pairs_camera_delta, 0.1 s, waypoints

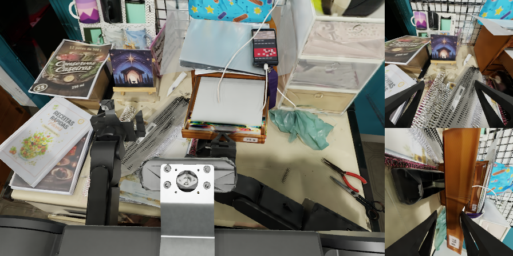R 87 40 784, 7 -60 80, 1 -80 -60, 45. L -207 -41 806, 4 -60 80, 100 -2 -7, 99. Camera 841, -4 -52 -85

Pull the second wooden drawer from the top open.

R: position x=-1 y=+18 z=-4 rotation rx=-1.6 ry=+0.4 rz=-1.6 grip=-1
